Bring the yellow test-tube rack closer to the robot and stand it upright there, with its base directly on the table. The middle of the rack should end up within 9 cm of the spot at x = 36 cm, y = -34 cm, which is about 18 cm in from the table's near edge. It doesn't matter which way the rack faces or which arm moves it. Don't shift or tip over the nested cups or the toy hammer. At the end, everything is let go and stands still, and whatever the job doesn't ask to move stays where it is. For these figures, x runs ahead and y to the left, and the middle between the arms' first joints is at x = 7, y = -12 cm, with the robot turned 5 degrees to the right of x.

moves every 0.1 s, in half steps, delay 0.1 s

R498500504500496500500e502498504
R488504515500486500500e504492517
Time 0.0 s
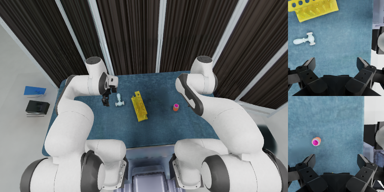C556 R563708378499600496499496400085e562621263 L436705380501600500501500400085e437621262

R473508531500472500500e510484537
R452516554500452500500e516474564
R430528573500436500500e519464596
R409542591498422500500e515456628
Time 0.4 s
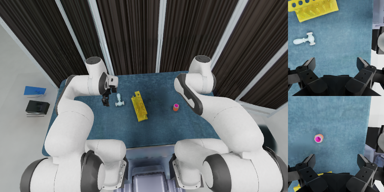C556 R560708382499600499514499401085e563620266 L436705380501600500501500400085e437621262

R389556602496410500500e507456655
R371570606494400499500e495460674
R355582604494392499500e479468687
R341594599494388497500e463482691
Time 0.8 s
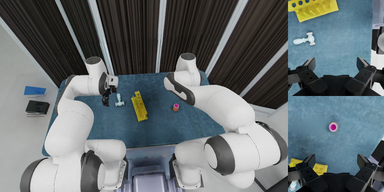C556 R544713395500600501556501417085e565615282 L436705380501600500501500400085e437621262

R330604590494386497500e447496688
R324612575496388498500e432510678
R325618561496390498500e421522665
R331618546496396498500e415532646
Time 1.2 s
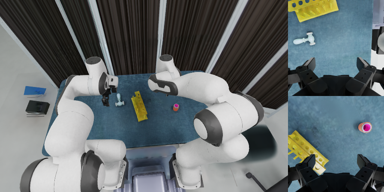C556 R519727406500600501592500461085e559613305 L436705380501600500501500400085e437621262

R342616531498404498500e413540628
R359608520498414500500e417544606
R382596510500426498500e423542585
R411576507500442498500e437538564
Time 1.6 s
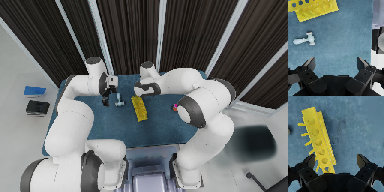C556 R495743409500600500600500509085e548618322 L436705380501600500501500400085e437621262

R443552508500460498500e455528544
R473530511500476498500e473518527
R491514513500488498500
R501506512500494498500
